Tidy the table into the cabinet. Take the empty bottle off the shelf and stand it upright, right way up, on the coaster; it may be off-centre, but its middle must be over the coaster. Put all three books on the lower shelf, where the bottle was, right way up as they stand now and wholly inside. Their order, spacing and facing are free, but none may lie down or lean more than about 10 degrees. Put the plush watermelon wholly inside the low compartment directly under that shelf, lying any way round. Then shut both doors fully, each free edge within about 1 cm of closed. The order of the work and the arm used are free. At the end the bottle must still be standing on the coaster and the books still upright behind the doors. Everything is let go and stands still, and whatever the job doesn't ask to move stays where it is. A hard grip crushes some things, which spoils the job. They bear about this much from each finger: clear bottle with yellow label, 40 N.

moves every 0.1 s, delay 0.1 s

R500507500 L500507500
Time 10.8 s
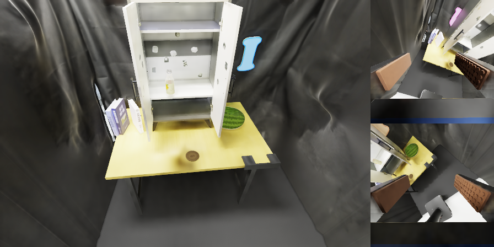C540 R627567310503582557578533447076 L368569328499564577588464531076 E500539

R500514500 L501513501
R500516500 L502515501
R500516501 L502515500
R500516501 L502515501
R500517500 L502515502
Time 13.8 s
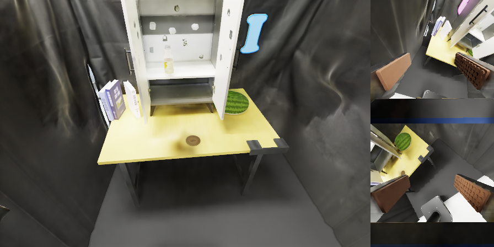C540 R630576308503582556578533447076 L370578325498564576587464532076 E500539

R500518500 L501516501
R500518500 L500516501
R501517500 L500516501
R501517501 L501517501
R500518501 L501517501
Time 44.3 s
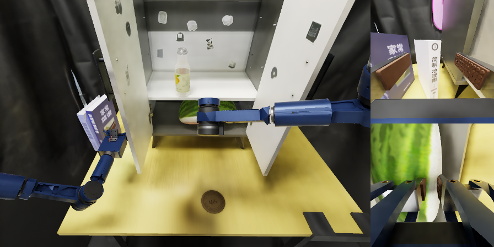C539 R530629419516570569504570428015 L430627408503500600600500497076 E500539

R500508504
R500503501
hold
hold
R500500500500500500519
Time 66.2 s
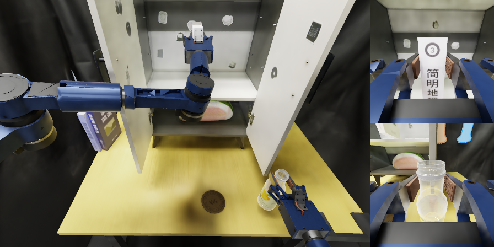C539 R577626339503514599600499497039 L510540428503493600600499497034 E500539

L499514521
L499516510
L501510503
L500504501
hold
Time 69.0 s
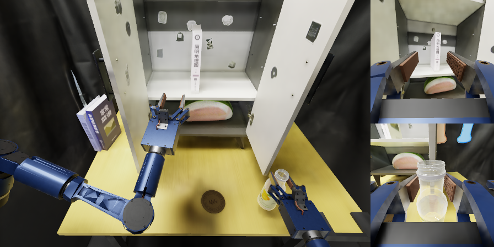C539 R577626339503514599600499497039 L490571369519474595598497480053 E500539

L468532454499505500506
L462529457497504500507
L459527459494503500500
L452525474492503502505
L447522488490503503500
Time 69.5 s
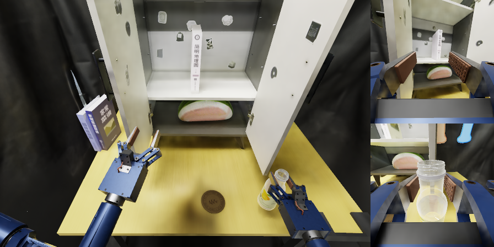C539 R577626339503514599600499497039 L470585347527478594596495472060 E500539

L443519504490501505505
L440518514491500506500
L442516524492500506500
L444516531492500507500
L449514538493499507500
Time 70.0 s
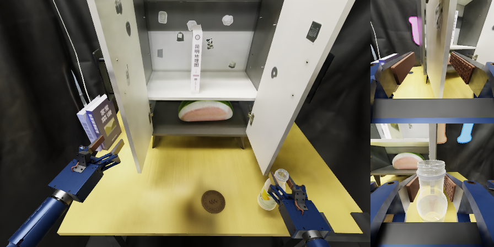C539 R577626339503514599600499497039 L441596352531498595595497469063 E500539

L451513543494498506500
L455512546494498505500
L456512548494498504500
L458511549494498503500
L459511549494498503500
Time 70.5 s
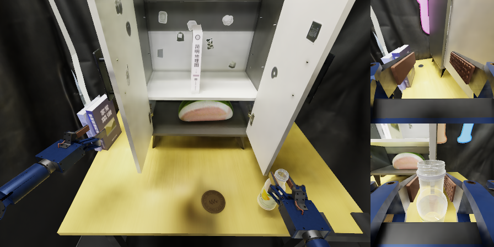C539 R577626339503514599600499497039 L418605375529515595596500471063 E500539

L460510549495498503500
L460510550494498503500
L461511549493498502500
L462510549494498501500
L471507539496498501500
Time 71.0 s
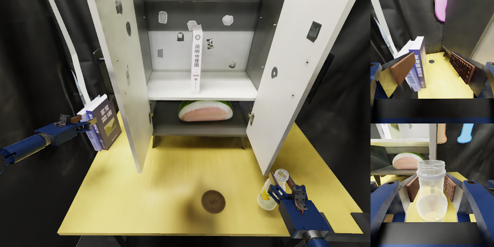C539 R577626339503514599600499497039 L397613401524529593597500474063 E500539

L479504529497498501500
L490503514
L498500504
hold
hold
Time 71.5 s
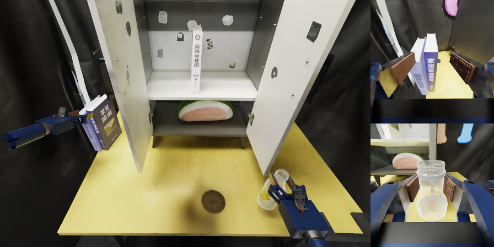C539 R577626339503514599600499497039 L389615410522533592597500477063 E500539

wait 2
L503501512
L506503523
L509503528
L509503530
L510502523500500500494
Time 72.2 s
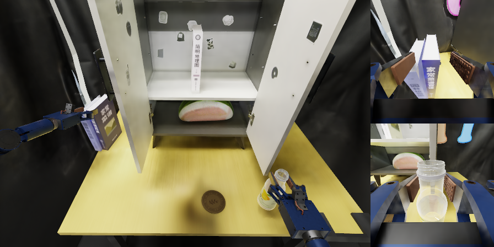C539 R577626339503514599600499497039 L392616420522533592597500477063 E500539

L511502515500500500494
L510501506499500500482
L510500500499500500486
L506500498500500500492
L502501499
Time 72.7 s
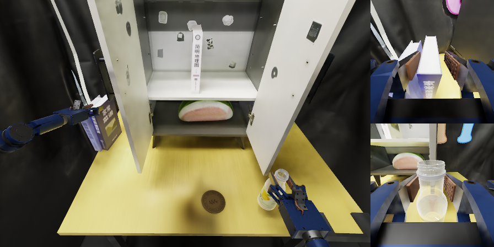C539 R577626339503514599600499497039 L396616425522533592597500477044 E500539

hold
hold
hold
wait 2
L501503503
L502506505
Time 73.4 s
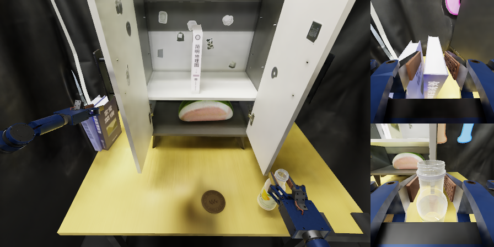C539 R577626339503514599600499497039 L397616425522533592597500477044 E500539

L503508506
L503508506
L502505503500500500460
L501502500500499500460
L500500500500499499465
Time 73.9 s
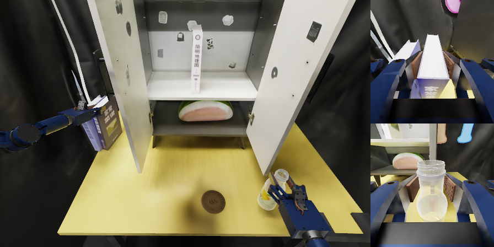C539 R577626339503514599600499497039 L398618428521533592597501477035 E500539

L501500500500500499466
L500501500500500499466
L501496498
L503490496
L503489496
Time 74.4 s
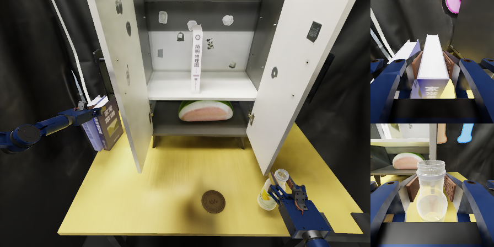C539 R577626339503514599600499497039 L398618427521533592597500477034 E500539

L502490496
L501494498
L500498500
hold
hold
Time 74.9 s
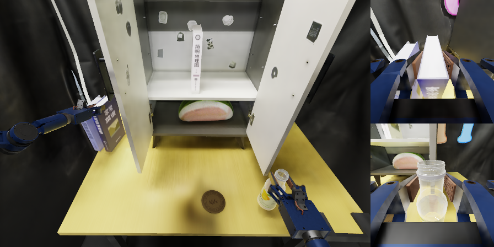C539 R577626339503514599600499497039 L399616425522533592597499478034 E500539

L510492495
L520484490
L528480489501496499490
L531478489502492499490
L534473482501489499490
L531467477501486500490
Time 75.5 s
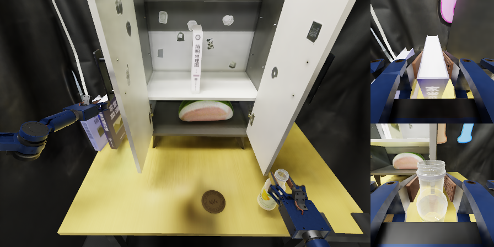C539 R577626339503514599600499497039 L410606420512531594599500487034 E500539

L524463469500487499490
L518454463500488499490
L510451461500489500490
L507451461501490500490
L505450461501492499490
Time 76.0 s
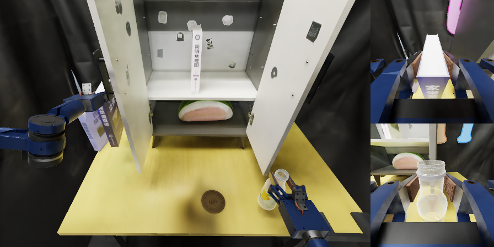C539 R577626339503514599600499497039 L417584402488531594599500513034 E500539

L504450461501494499490
L503449462501495500490
L503449462501495500490
L505450462
L506448462
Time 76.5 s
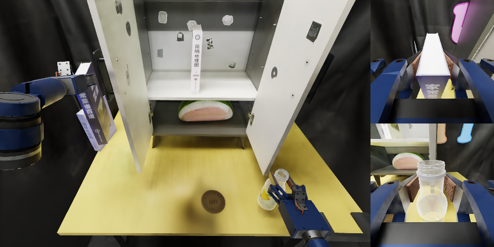C539 R577626339503514599600499497039 L418559381477532592597501524034 E500539

L507449461
L509450460501501499490
L512455458501504499490
L516457454501506500490
L519466450501508500490
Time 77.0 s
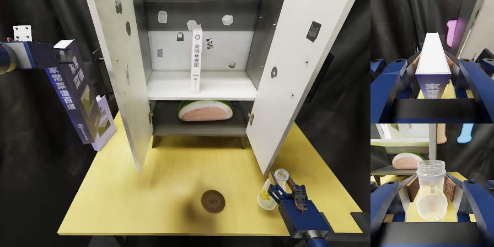C539 R577626339503514599600499497039 L422535359480533592598501521034 E500539

L522473446502509499490
L525482447502510500490
L530485447502511500490
L538489452502511499490
L545493457502512499490
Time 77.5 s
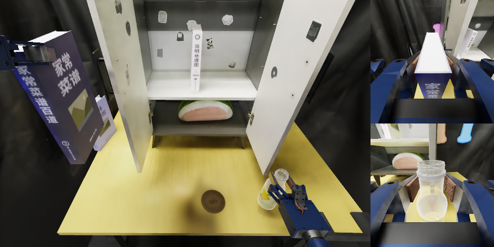C539 R577626339503514599600499497039 L436526331497532595600501503034 E500539

L551496473501512500490
L555497487501510500490
L548500508501506500490
L540501525501504501490
L532502542499501501490
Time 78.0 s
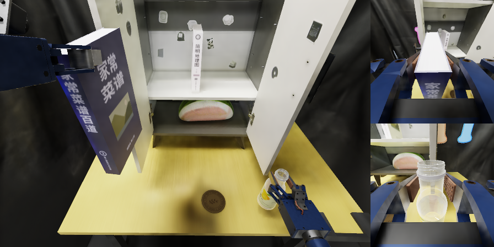C539 R577626339503514599600499497039 L462523325514530595599499486034 E500539

L526502553499498500490
L521504558499496500490
L519505559499494500490
L519505559500493500490
L519508558499492501490
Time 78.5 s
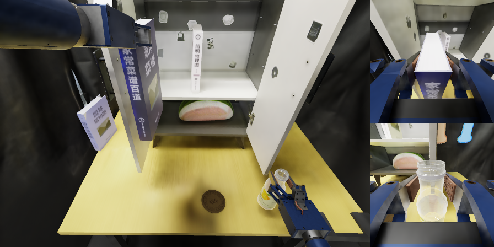C539 R577626339503514599600499497039 L475524353508530595600499492034 E500539

L520505558499490500490
L520505558499490500490
L518507559500490500490
L516507559500489500490
L514507559499490500490
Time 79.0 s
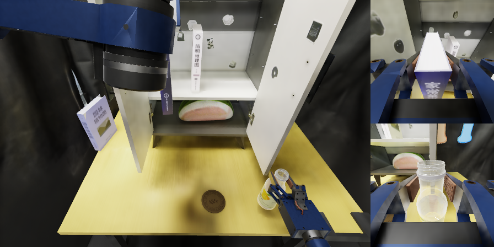C539 R577626339503514599600499497039 L484525385490530595599499510034 E500539

L512508558499492500490
L506509555500493500490
L502510549500495500490
L495509547
L490508547
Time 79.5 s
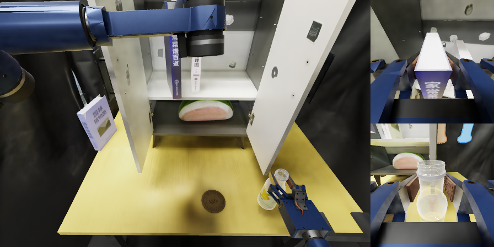C539 R577626339503514599600499497039 L488529414479531593598500522034 E500539

L487507547
L487507547
L490512537
L492516526
L497517513
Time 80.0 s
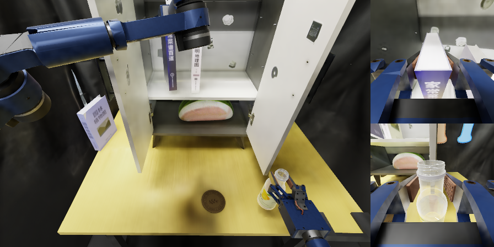C539 R577626339503514599600499497039 L483533436479531593597500523034 E500539

L499517506
L499509503
L499502501
hold
hold
